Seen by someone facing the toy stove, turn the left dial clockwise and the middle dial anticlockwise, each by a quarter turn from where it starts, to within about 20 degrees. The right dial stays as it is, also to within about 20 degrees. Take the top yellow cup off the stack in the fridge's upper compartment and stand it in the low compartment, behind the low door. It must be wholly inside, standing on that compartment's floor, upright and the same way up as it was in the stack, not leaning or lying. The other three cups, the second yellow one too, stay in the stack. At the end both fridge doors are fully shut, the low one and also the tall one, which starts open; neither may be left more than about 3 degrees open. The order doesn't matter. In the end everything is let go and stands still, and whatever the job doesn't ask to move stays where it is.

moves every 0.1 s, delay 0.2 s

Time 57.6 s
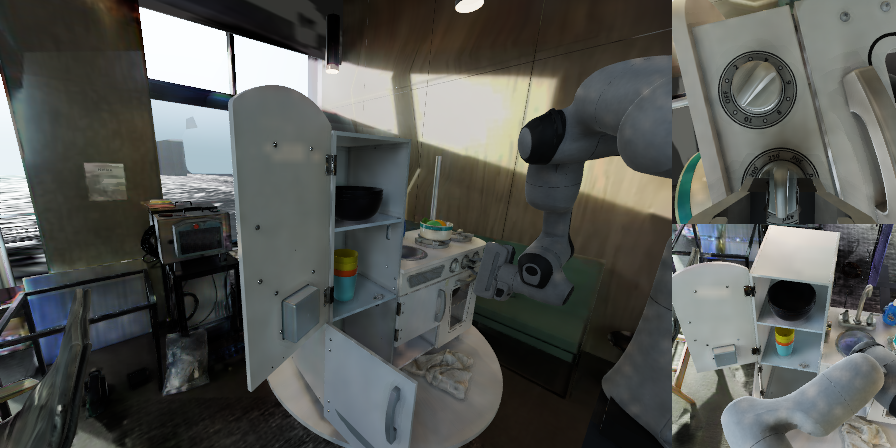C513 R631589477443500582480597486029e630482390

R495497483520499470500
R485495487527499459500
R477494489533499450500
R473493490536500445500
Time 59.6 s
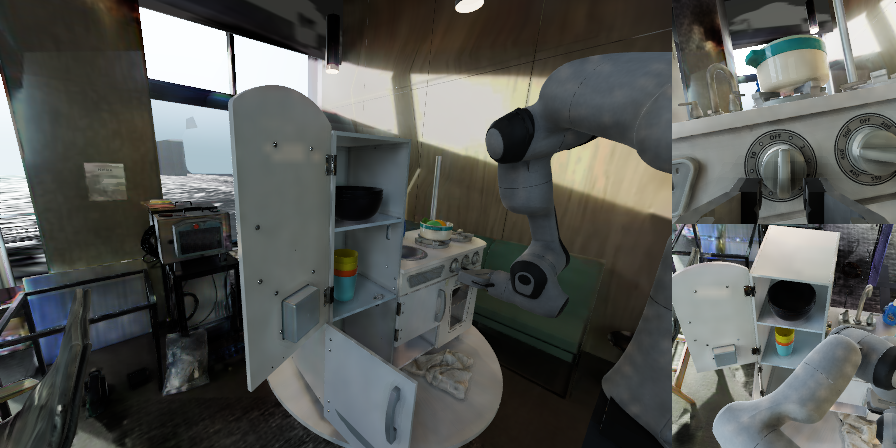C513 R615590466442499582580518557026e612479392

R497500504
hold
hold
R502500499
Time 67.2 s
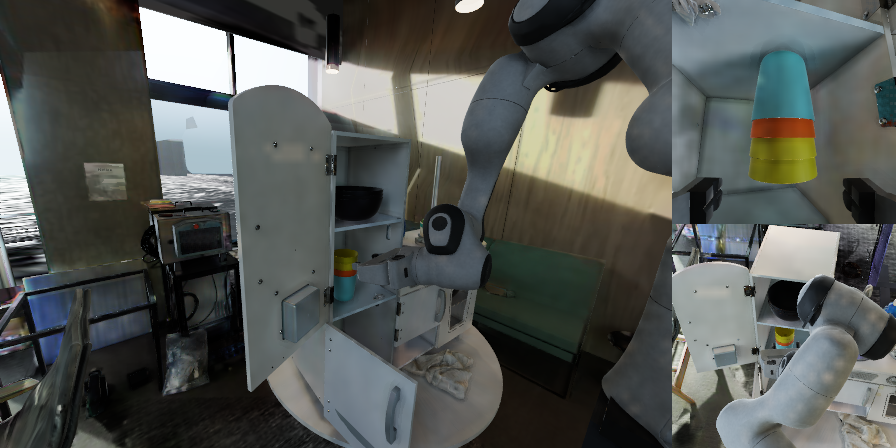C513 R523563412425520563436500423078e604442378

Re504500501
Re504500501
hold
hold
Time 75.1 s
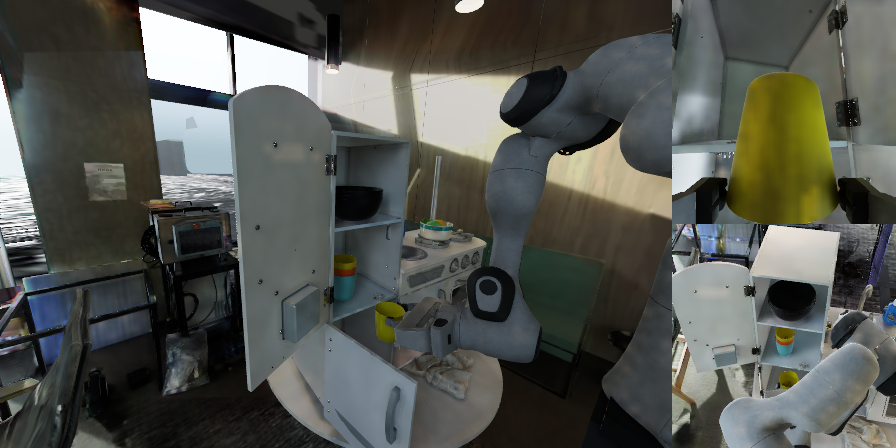C513 R542601398422521559439499420072e615477391

R485599507496497494500
R479588511496498495500
R467568519496499496500e464555490
R458554526497500496500e458543489
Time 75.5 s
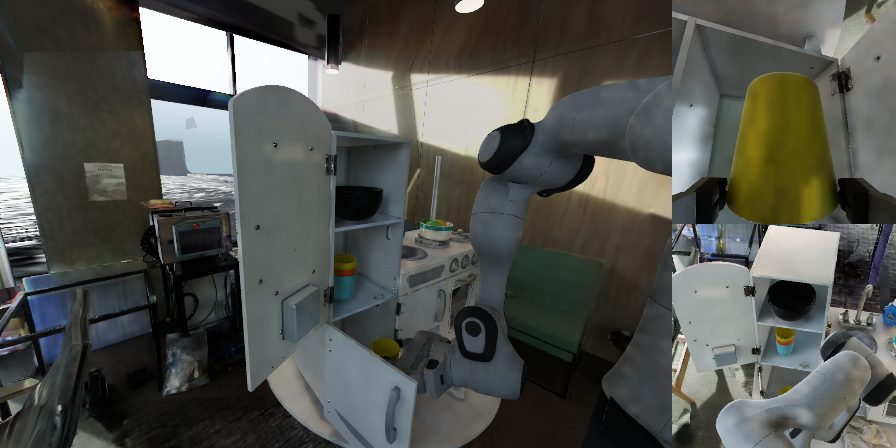C513 R540628399421528555442500418072e607497392

R451541532497501496500
R447533534497501496500
R451528532497502497500
R459527530497503497500e465525485
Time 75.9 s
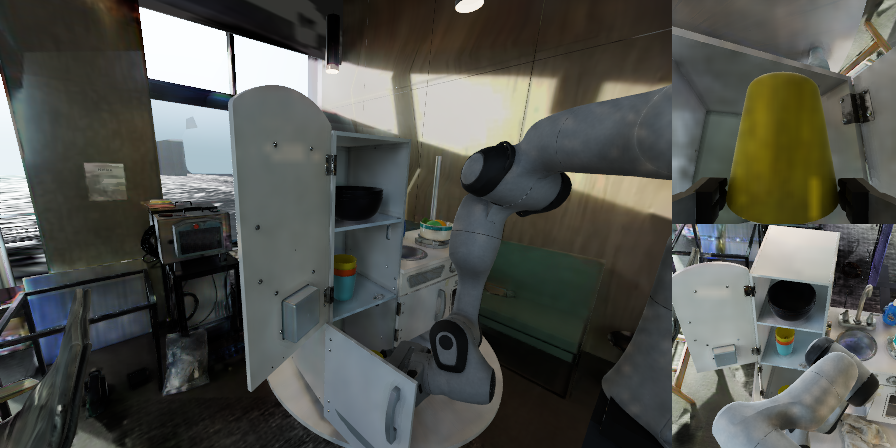C513 R528638408420530553445501416072e597507389

R468528526497505498500e469527484
R473528524497505498500
R481529517497504498500
R488530512498504498500
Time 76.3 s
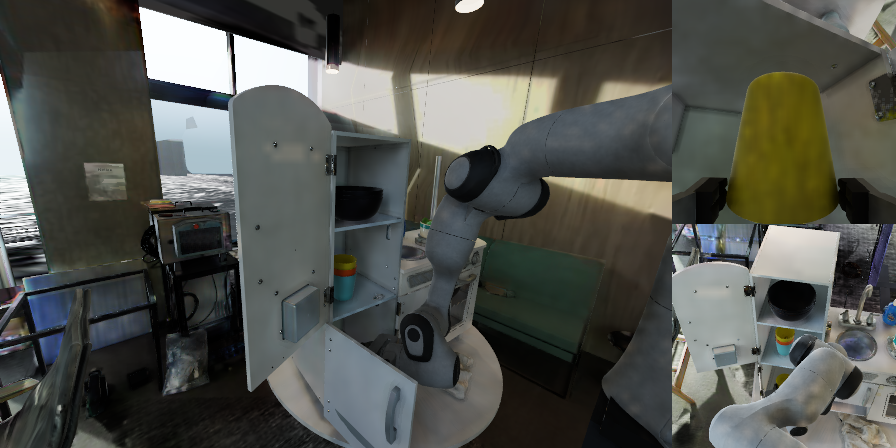C513 R515640417420530552446500416072e587510386

R497531507498505498500
R502532502498505498500e490527486
R504528499497505497500e491522488
R503523498498505497500
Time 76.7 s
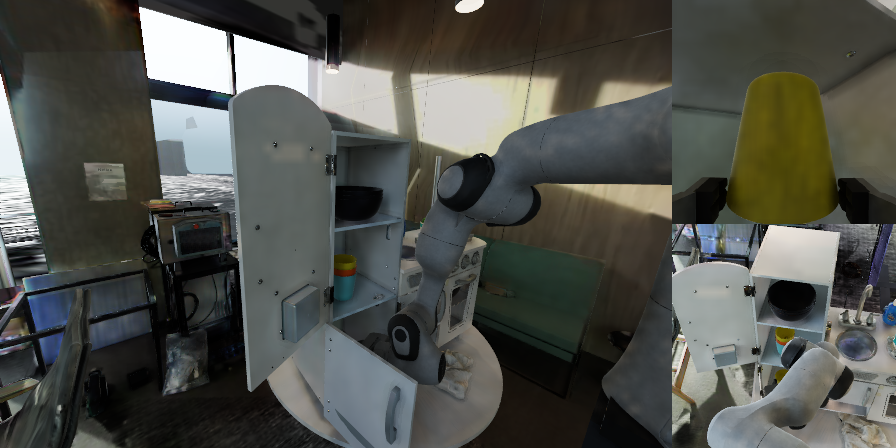C513 R512644420420530552446500416072e583514384

R501518498498504498500
R501515498498504499500
R503515499498504499500
R504515498498504498500
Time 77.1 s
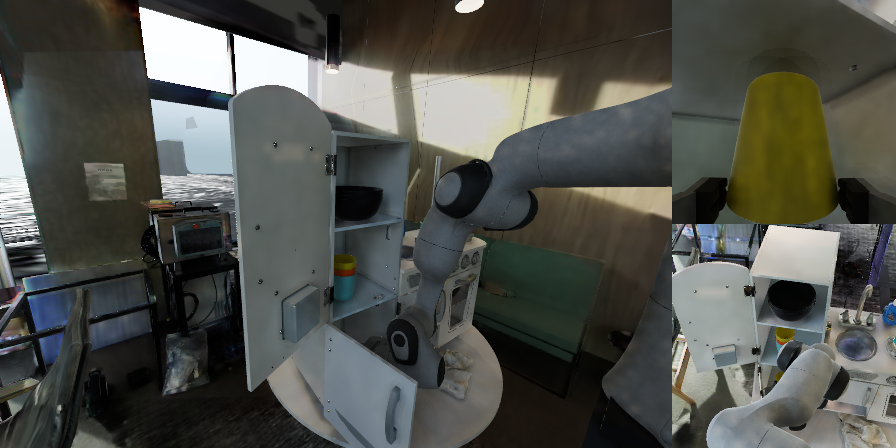C513 R511646420420531551446501416072e581517382

R504514498498504498500
R502510498499503499500
R499505499
R499502500
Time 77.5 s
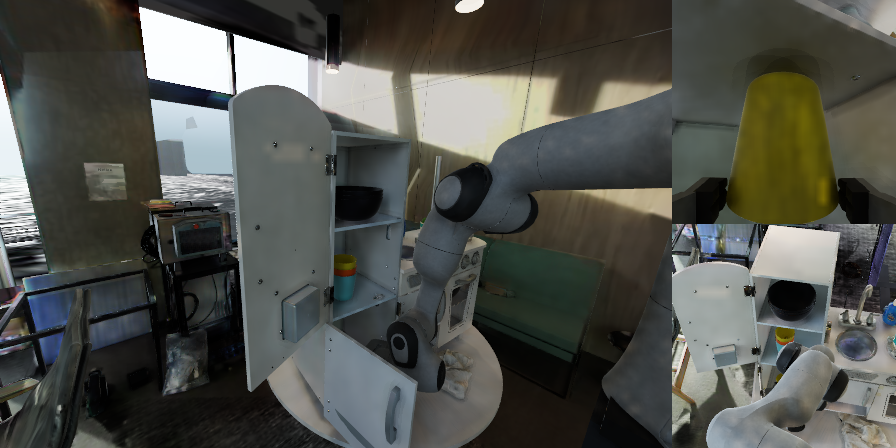C513 R513649420422532554443500418072e581518382

R499502499
R500502499
R500502498
R500502498
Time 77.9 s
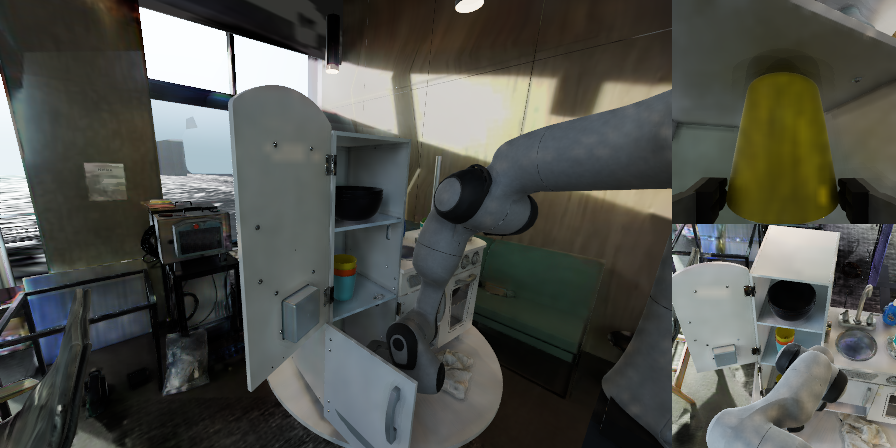C513 R512649420422532554442499418072e581519381

R500502498
R500502498
R500502498
R501502498
R501502498
R501502498500500499514
R501502498500500499506
R501502499
R499498502
R499495504
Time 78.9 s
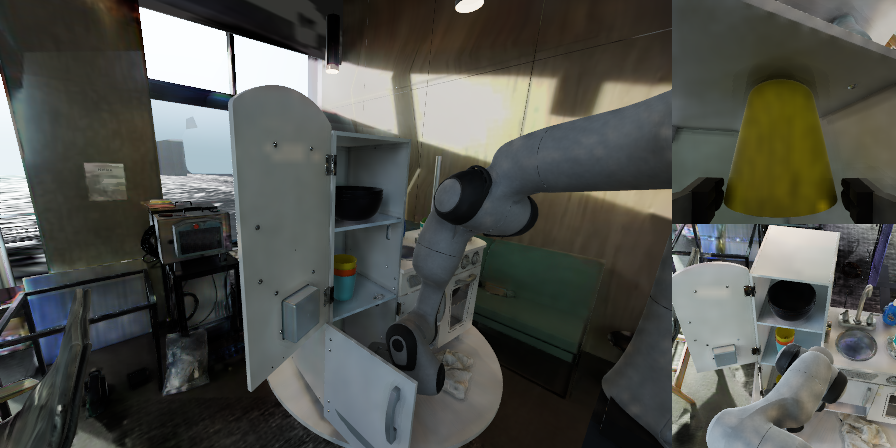C513 R513651419423534554442499418076e581519381

R499493504
R507491497
R515489491
R525483479
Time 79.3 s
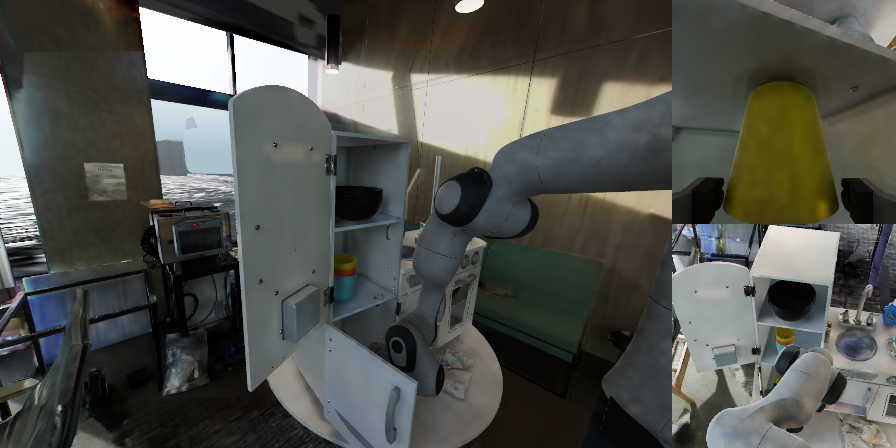C513 R512651419423533554442500418076e581520381

R534476470
R538472466
R538469465
R529472475e510465514
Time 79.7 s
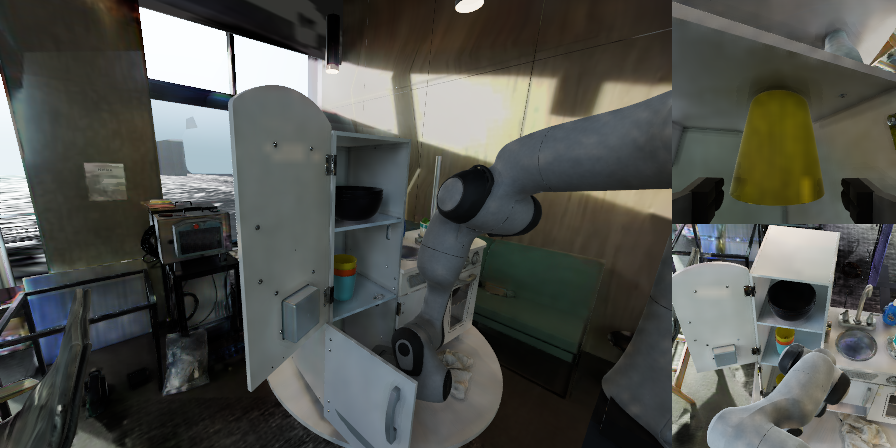C513 R518650414424533556441501419076e584517383

R519476484e504471510
R511481491499497501500
R507485495
R506487495
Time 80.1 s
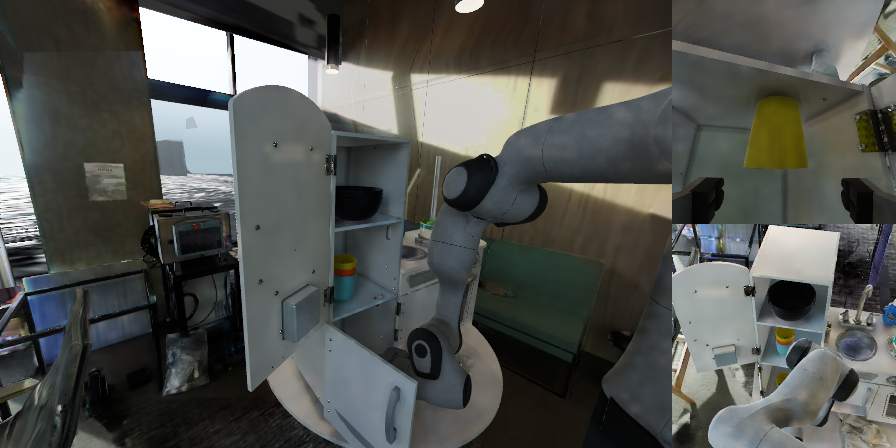C513 R524646409424533556441501419076e587512386

R506489495
R506491494
R504493495
R501496496
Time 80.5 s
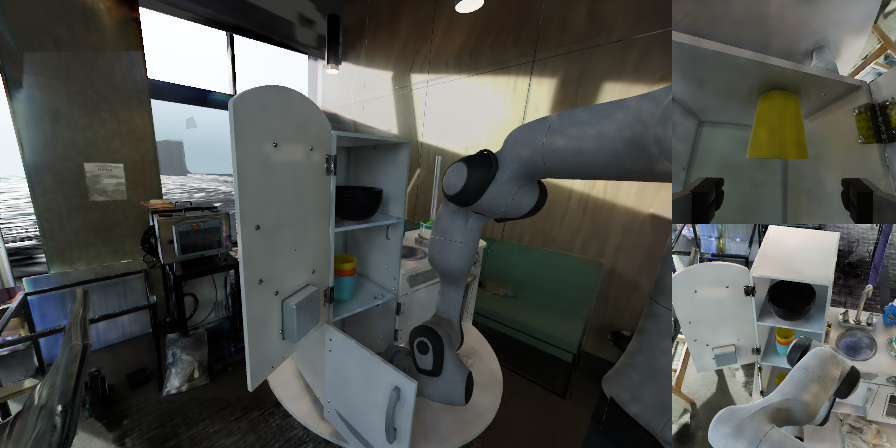C513 R525644409424533556441501419076e587510386

R499498497
R498500499
R498502500
R499503500
